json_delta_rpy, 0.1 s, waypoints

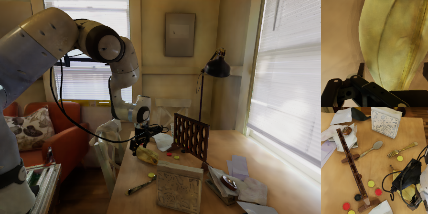R 487 322 14, -7 6 -100, -83 -55 3, 88. Camera 264 -523 496, 38 90 -23, 92 -39 1

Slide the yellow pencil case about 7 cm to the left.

{"arm": {"position": {"x": 0.5, "y": 1.5, "z": -5.3}, "rotation": {"roll": 0.4, "pitch": -1.5, "yaw": -1.3}}}
